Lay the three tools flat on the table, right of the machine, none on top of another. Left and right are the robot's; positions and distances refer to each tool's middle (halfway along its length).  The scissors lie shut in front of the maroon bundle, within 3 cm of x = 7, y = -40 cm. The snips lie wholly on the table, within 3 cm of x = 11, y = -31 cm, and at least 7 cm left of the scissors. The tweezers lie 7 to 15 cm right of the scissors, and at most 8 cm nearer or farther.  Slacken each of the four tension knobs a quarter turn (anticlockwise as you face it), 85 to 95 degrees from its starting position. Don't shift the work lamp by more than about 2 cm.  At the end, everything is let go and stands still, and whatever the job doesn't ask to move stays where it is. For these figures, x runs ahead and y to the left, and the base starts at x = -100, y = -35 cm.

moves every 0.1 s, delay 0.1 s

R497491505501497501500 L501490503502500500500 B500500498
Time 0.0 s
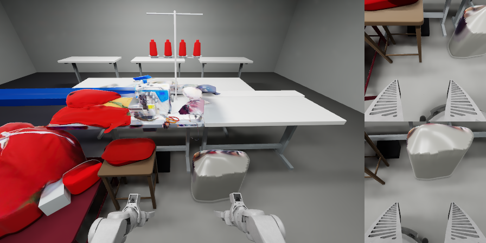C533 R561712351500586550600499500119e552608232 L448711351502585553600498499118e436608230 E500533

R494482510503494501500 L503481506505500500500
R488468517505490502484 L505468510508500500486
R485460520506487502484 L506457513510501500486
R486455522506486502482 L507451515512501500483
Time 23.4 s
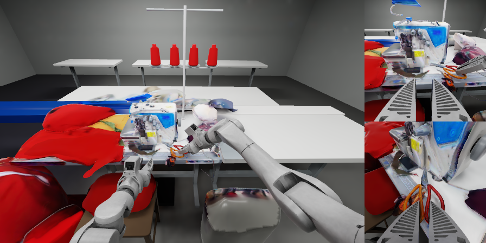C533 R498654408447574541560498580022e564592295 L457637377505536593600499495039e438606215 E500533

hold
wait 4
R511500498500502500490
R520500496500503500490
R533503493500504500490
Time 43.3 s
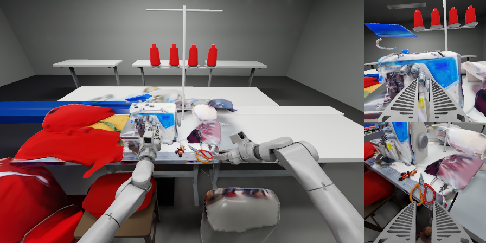C533 R546645393456567560580499560038e588603264 L460621425499498600600508501025e425603264 E500533

L497501504
L497502504
L497501504
L498501504
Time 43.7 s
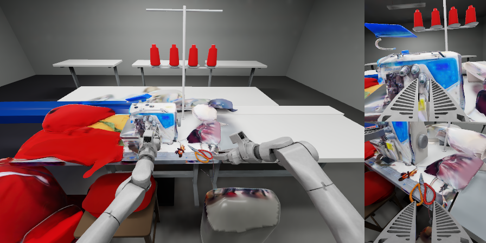C533 R546645393456567560580499560038e588603264 L460620426499498600600508501025e425603265 E500533

L498501504
L498501503
L498501503
L499500503
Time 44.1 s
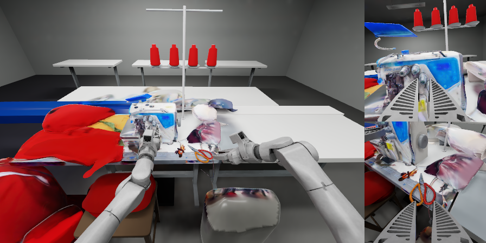C533 R546645393456567560580499560038e588603264 L460621427499499600600509501025e425603266 E500533

L499500503
L499500503
L499500503
L499500504
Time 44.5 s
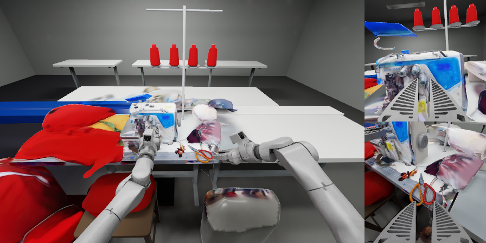C533 R546645393456567560580499560038e588603264 L459621428499499600600509501025e426603267 E500533

L499501504
L499500503
L500500502
L500500502
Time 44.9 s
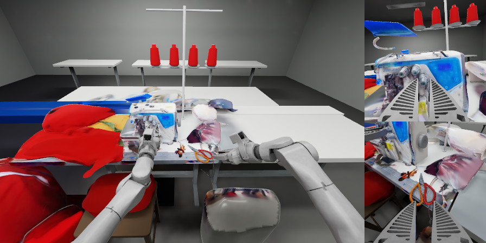C533 R546645393456567560580499560038e588603264 L459621429499499600600509501025e426602268 E500533

L500500502500500499495
L500500501500500499495
L500501501500500499490
L500501500500500499490
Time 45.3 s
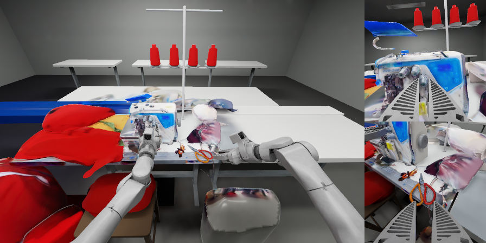C533 R546645393456567560580499560038e588603264 L459620429498499600600509502018e426602268 E500533

L501501500500501499492
L500501500500501500495
L501501500500501500495
L500501500500500494505
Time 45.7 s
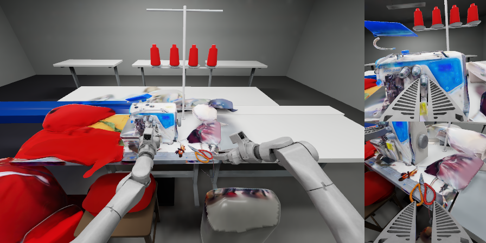C533 R546645393456567560580499560038e588603264 L459620430499499600600509501016e426602268 E500533

L500501500500500488500
L500501500500500477500
L500501500500500468500
L500501500500500462500
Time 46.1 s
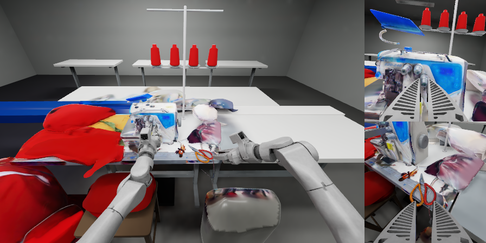C533 R546645393456567560580499560038e588603264 L459621430499499600599485501016e429604267 E500533

L500501499501500459500
L500501499501499457500
L500501500500499457500
L502501500500500459500
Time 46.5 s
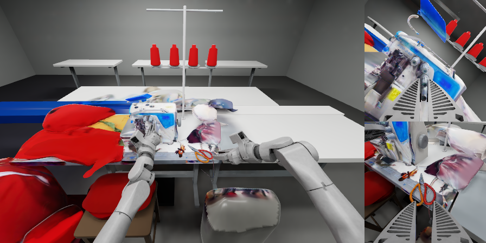C533 R547645393456567560580499560038e588603264 L458621430498498600573431501016e437607264 E500533

L505501500500501461500
L507501501500501465500e521503494 B502501506
L508501501501501468500 B502501508
L511501501501502476500 B503501510
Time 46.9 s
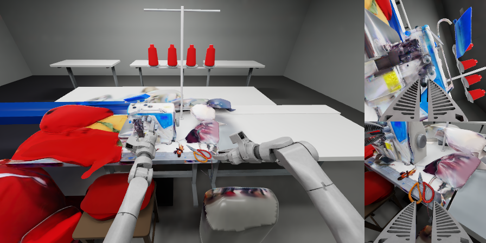C533 R547645393456567560580499560038e588603264 L456622429495499600527404500016e445608261 E500533

L513500501500502484500 B503501512
L514500501500503492500 B503501513
L515500501500503497500e497500503 B504501514
L516500501500503499500e496500503 B504501515
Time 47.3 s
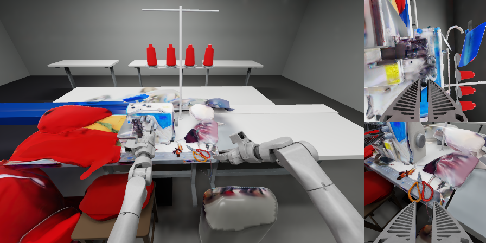C533 R548646390456567560580499560038e589604261 L456623427494499600508400499016e449609257 E500533

L516500501500503500500 B504501516
L516500501500503499500 B504501516
L517500501500503499500 B504501516
L517500501500504499500 B504501516
L517500501500504499500 B504501516
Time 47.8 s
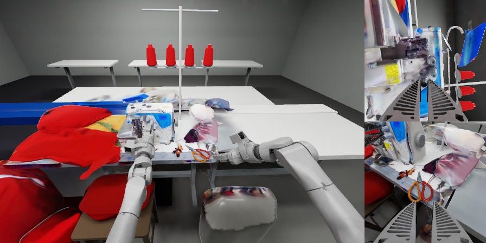C533 R548646390456567560580499560038e589604261 L456623427493499600508400499016e448609258 E500533

L517500501500503500500 B504501516
L518500501500503500500 B504501517
L518500501500503499500 B504501516
L517500501500503499500 B504501514
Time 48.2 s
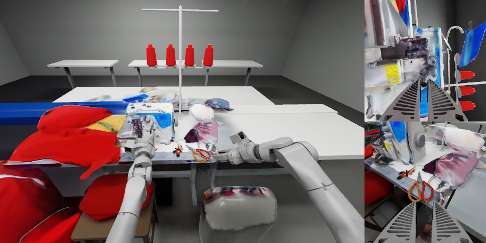C533 R547646391456567560580499560038e589604262 L456623427493499600508400500016e448609258 E500533

L512500501 B503501509
L506500500
L503501500
L502501500
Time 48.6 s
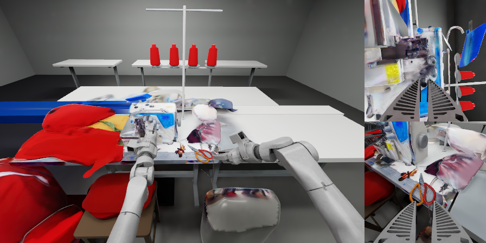C533 R546645393456567560580499560038e588603264 L458622429496499600507400499016e447608260 E500533

hold
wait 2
L501500500500501500514
L501500500500501500508
L500500495
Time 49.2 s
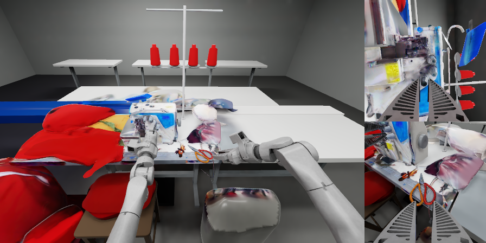C533 R546645393456567560580499560038e588603264 L459622429497499600508400499022e447608260 E500533

L499500491
L498502488500499504500e491502490
L497502486499499507500e487502489
L488499489499499518500
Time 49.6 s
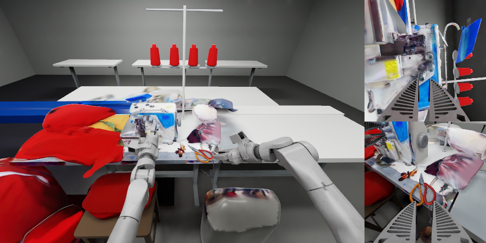C533 R546645393456567560580499560038e588603264 L461621426498498600511401499025e445609258 E500533

L488495493499499528500
L486492497500499534500
L486490498500499537500
L485490502500499536500
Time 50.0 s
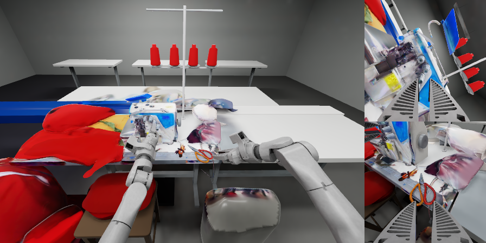C533 R546645393456567560580499560038e588603264 L458619423498499600550413500025e438608257 E500533

L487488506501499533500
L490490508501499523500e489496508
L493494508500500514500e495497506
L495499505499500506500
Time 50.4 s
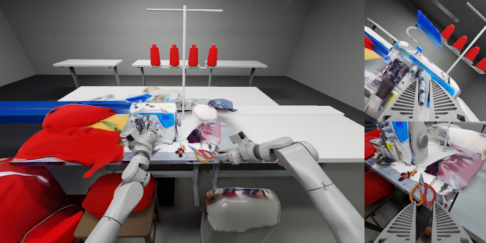C533 R546645393456567560580499560038e588603264 L456614425499498600580439500025e430606259 E500533

L495500502
L495499501
L495499501
L495499501
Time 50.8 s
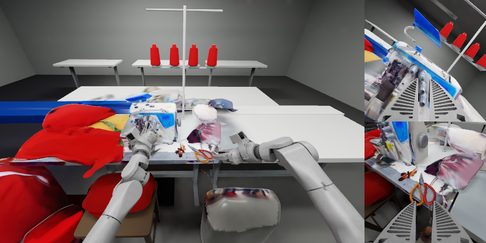C533 R546645393456567560580499560038e588603264 L455615426499499600581442500025e430606260 E500533

L497499501
L498500500
hold
hold
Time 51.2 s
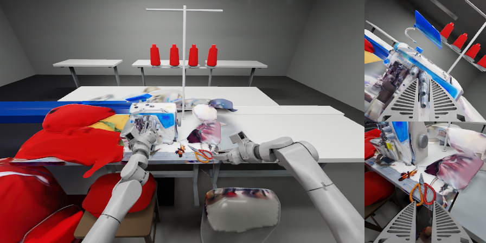C533 R546645393456567560580499560038e588603264 L455614426498499600582442500025e430606260 E500533

L499500502
L499500504
L499501505
L500502503
L501502503
L501502503
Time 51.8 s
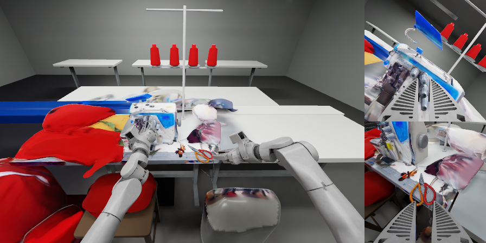C533 R546645393456567560580499560038e588603264 L454614427498499600582442501025e430606261 E500533

L501501503
L501501503
L501501503
L501501503
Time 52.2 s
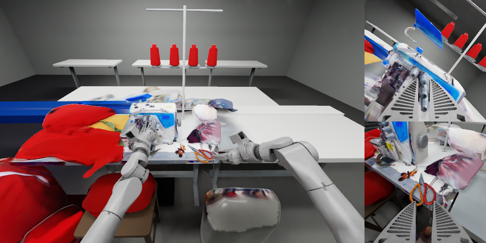C533 R546645393456567560580499560038e588603264 L454614428498499600582442501025e430606262 E500533

L501500503
L501500503
L501501503
L501501503
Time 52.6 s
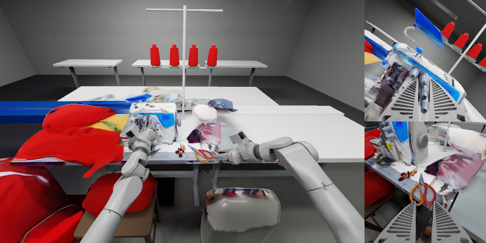C533 R546645393456567560580499560038e588603264 L454614429498499600582442501025e430605263 E500533

L500501503
L500500502
L500500502
L500500502
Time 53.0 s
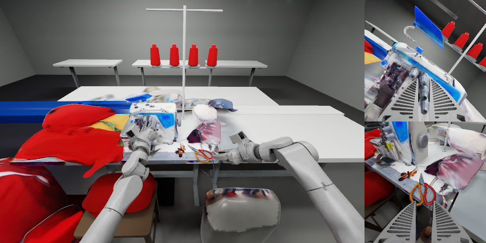C533 R546645393456567560580499560038e588603264 L454614430498499600582443501025e430605264 E500533

L501501501500500500495
L501501501500500500495
L501501501500500500490
L501501500500500499490
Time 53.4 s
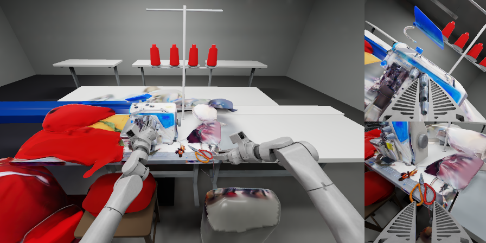C533 R546645393456567560580499560038e588603264 L454614431498499600582443501018e430605264 E500533

L501500500500500499493
L501500500500500500495
L500500500500500500495
L500500500501500494505
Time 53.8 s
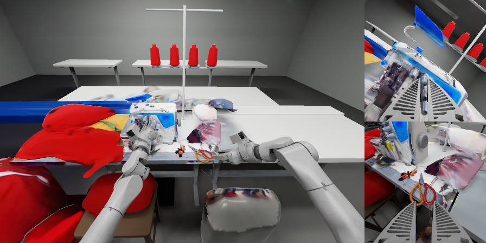C533 R546645393456567560580499560038e588603264 L454614431498499600582442501016e431605264 E500533

L500500500501500489500
L501500500500500478500
L500500500500500469500
L500500500500500462500
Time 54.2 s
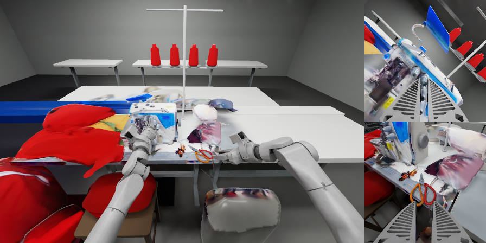C533 R546645393456567560580499560038e588603264 L454615431498498600566425500016e434606263 E500533

L500500500500500459500
L501500500500499458500
L501500500500499457500e527504494
L501500500500500459500
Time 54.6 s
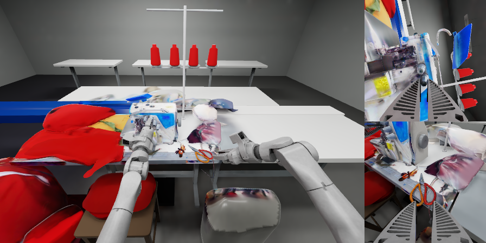C533 R546645393456567560580499560038e588603264 L454615431497499600512401499016e443608261 E500533

L501500500500500461500
L501500500500500465500
L502500500501500469500e506500499
L501500500501500478500e497500500
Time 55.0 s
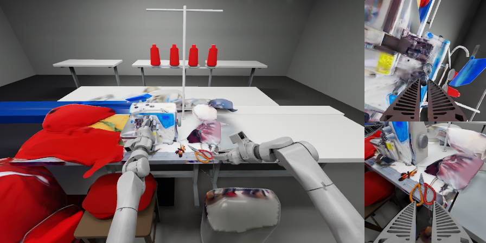C533 R546645393456567560580499560038e588603264 L454615431496500600458409498016e451609260 E500533

L500500500500500486500
L500500500500500493500
Le497500500
hold
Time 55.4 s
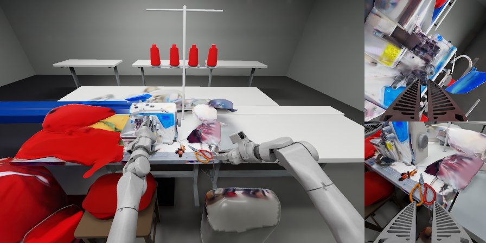C533 R546645393456567560580499560038e588603264 L455615431496500600442418498016e451608260 E500533

hold
hold
hold
L500500500500500499514
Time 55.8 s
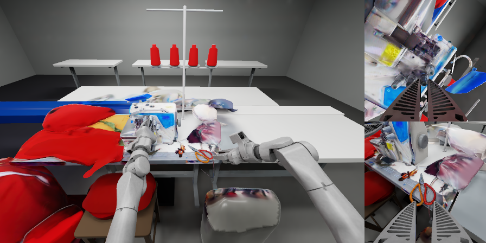C533 R546645393456567560580499560038e588603264 L455615431496500600442418498016e450609260 E500533

L500500499500500499509
L500500495500500500505
L501501491e487502493
L500502488499501504500e482502490
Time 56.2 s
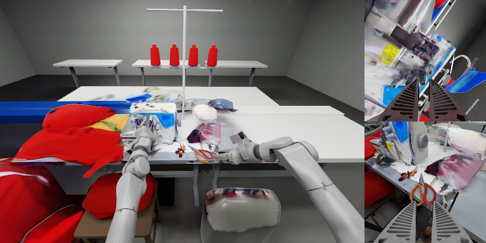C533 R546645393456567560580499560038e588603264 L455614430496499600441419497024e450609259 E500533

L493504486499500509500
L493504489499500523500
L494503493499500535500
L488502497500499543500
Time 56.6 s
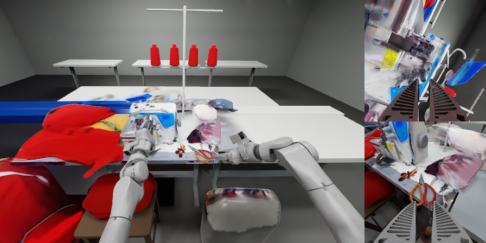C533 R546645393456567560580499560038e588603264 L454615425497500600462407499024e443609255 E500533

L487502499500500548500
L486503500499500550500
L485502501499499551500
L486501502500499546500
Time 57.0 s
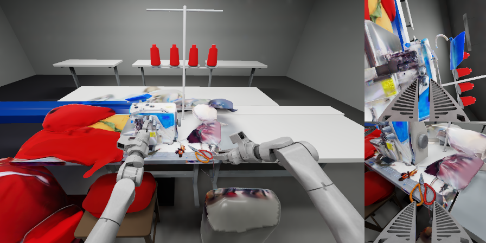C533 R546645393456567560580499560038e588603264 L451615425498499600531405500024e431607257 E500533

L486501503500500540500
L490501503500500528500e487494505
L492500503500499518500e494497503
L498503502499500508500
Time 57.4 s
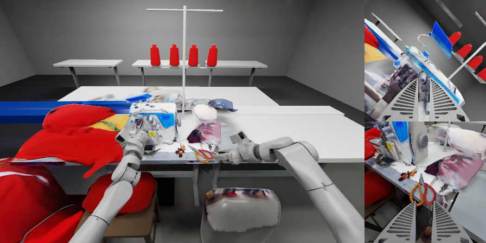C533 R546645393456567560580499560038e588603264 L446614425498497600573432500024e422604260 E500533

L500502501
L500502501
hold
hold
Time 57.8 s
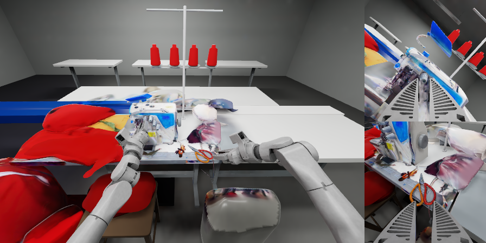C533 R546645393456567560580499560038e588603264 L446615425498498600576435500024e422603260 E500533

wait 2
L500501502
L500501504
L501502504
L501501503
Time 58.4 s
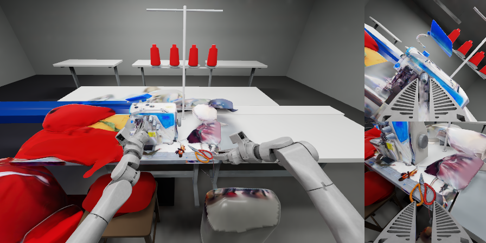C533 R546645393456567560580499560038e588603264 L446615426498498600576435500024e422603261 E500533

L501500503
L501500503
L501501503
L502501503
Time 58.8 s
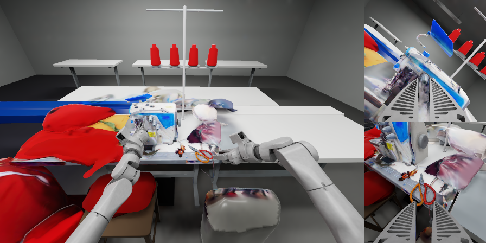C533 R546645393456567560580499560038e588603264 L445615427498498600576435500024e422603262 E500533

L502501503
L502501503
L502501502
L502501502
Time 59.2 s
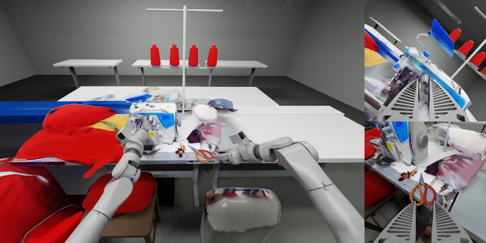C533 R546645393456567560580499560038e588603264 L445615428498498600576435500024e422603263 E500533

L502502503
L502501503
L502501503
L502501503
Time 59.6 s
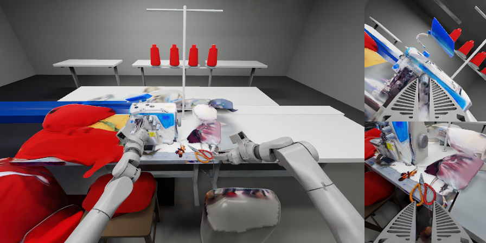C533 R546645393456567560580499560038e588603264 L445615429498498600576435500024e422603264 E500533

L502501502
L502501502
L502502501500500500495
L502501501500500500495
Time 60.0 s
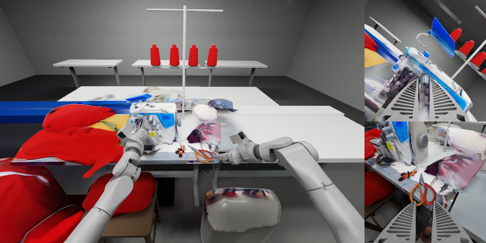C533 R546645393456567560580499560038e588603264 L445615430498498600576435500023e423602264 E500533

L502500500500500500490
L501500500500500500491
L500501500500500500492
L500501500500500500495
